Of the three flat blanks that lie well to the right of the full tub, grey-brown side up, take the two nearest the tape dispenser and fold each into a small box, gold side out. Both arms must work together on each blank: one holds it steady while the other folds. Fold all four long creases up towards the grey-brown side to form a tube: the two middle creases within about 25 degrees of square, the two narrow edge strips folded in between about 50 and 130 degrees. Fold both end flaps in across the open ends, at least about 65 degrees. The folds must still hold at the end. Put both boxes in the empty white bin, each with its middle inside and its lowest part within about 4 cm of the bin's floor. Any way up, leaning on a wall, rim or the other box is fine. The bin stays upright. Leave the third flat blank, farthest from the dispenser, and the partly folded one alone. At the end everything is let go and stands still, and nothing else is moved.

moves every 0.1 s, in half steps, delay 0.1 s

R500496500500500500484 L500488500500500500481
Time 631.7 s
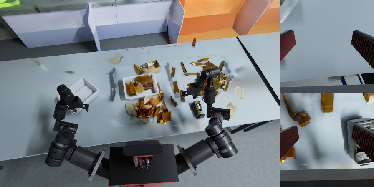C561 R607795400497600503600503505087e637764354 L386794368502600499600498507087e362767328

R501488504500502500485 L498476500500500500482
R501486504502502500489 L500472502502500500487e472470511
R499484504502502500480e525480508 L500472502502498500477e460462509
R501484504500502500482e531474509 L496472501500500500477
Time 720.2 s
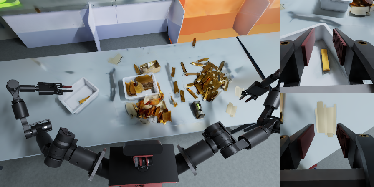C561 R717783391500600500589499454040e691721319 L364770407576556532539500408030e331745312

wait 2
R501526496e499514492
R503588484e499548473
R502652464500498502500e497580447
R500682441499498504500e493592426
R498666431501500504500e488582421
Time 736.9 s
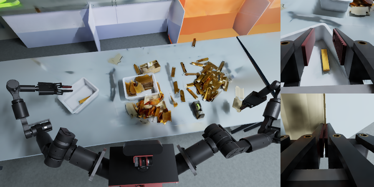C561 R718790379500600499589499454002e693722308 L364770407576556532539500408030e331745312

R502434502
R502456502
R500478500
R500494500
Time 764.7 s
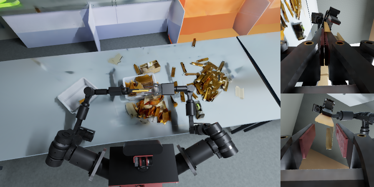C561 R513757399400498494505545411037e607785330 L501761400600501505501401487001e391782321

R505500497490500500500
R505500497490500498500
R505500497490500498500
R505500497492500501500
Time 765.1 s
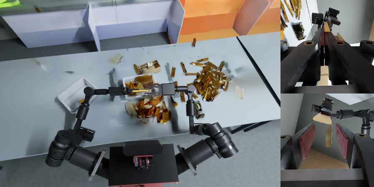C561 R514757398400498494505538407037e608785329 L501761400600501505501401487001e391782321

R505502497492500501500
R505502497490500500500
R504500499492500501495
R504500499492500499495
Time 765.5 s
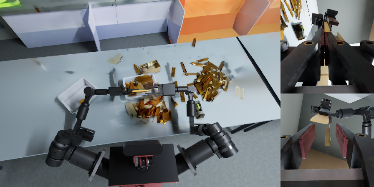C561 R514757398400498494505532406036e608786329 L501761400600501505501401487001e391782321

R505500497492500499500
R505498497492500501500
R505498497492500501500
hold
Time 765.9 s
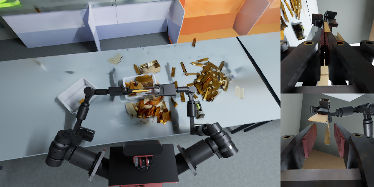C561 R515757397400498494505526404031e609786328 L501761400600501505501401487001e391782321

hold
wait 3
R500500498500500500495
R499500496500500500495
R499498496
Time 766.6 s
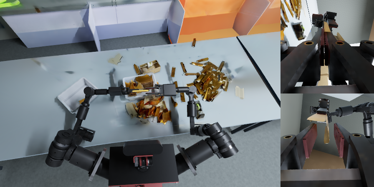C561 R515757397400498494505526404026e609786328 L501761400600501505501401487001e391782321

R500498498500500500474
R500500498500500500474
R500500500500500500485
hold
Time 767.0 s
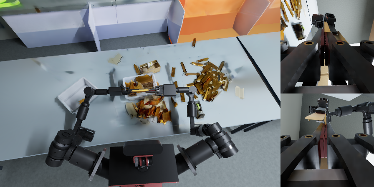C561 R515757396400498494506526404001e609786327 L501761400600501505501401487001e391782321

hold
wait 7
L500500500500500500514
L498498500500500500513
L486498498500500500512
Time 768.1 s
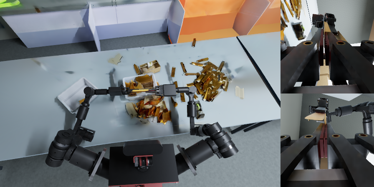C561 R515757396400498494505526404001e609786327 L501762400600501505502401487011e390782320

L476500498
L482500501
L482500501
L474498497
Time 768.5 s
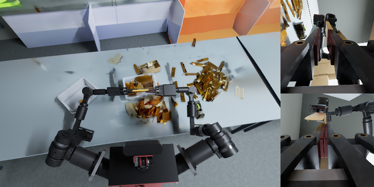C561 R515757397400498494505526404001e609786327 L497762400600501505502401488012e388782320

L478500498
L480500500
L474500499
L480500499
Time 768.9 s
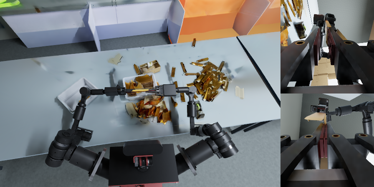C561 R515757397400498494505526404001e609786327 L492762399600501505502401488012e386782319

L480500499
L474498497
L478498500
L478498500
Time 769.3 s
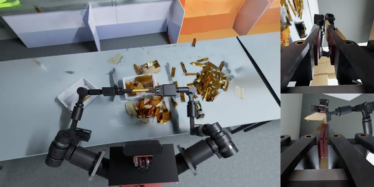C561 R515757397400498494505526404001e609786327 L488762399600501505502401488012e383782319

L474498499
L480498499
L487490492508500499496
L489482484514502500500
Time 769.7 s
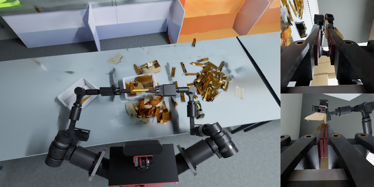C561 R515757397400498494505526404001e609786327 L484760398600501505502401484008e381782318

L489478480516502501495
L492476478518500501500
L496488479510500502496
L497498481
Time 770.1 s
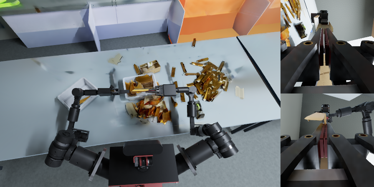C561 R515757397400498494505526404001e609786327 L482756394600501504502403475000e380782316

L499502484
L500504486502500498500
L500504488
L500502488
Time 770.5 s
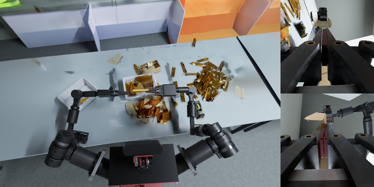C561 R515757397400498494505526404001e609786327 L482757391600501504502404474000e379783313

L500502490
L502504490
L502502490
L499502492
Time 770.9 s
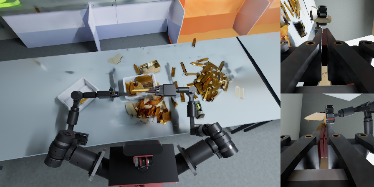C561 R515757397400498494505526404001e609786327 L482757389600500504501404473000e379784311

L499502494
L503500496
L506500499
L506500501
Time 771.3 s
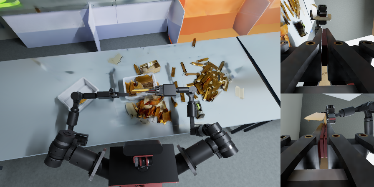C561 R515757397400498494505526404001e609786327 L482758389600500505502404473000e379784310

L504500501
L504500501
L506498503
L506498503
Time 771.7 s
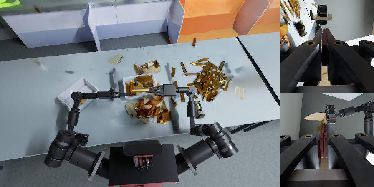C561 R515757397400498494505526404001e609786327 L483758389600500505502404473000e380784310

L504498503
L504500503
L504500503
L504500503
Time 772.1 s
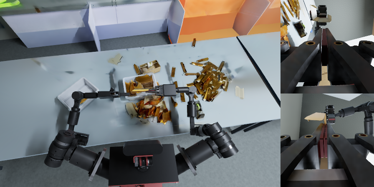C561 R515757397400498494505526404001e609786327 L484757390600500505502404473000e380784311

L504498503
L504498501
hold
hold
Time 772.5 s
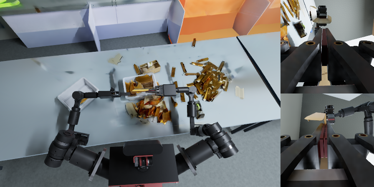C561 R515757397400498494505526404001e609786327 L484757390600500505502404473000e381784312

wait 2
L508500499
L516502501500498502500
L512502500
L513500498
L516500501
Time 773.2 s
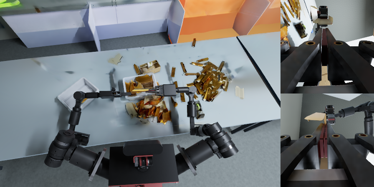C561 R515757397400498494505526404001e609786327 L487758390600501506503404474000e382784312

L511498506
L504496513
L503496517
L505496515
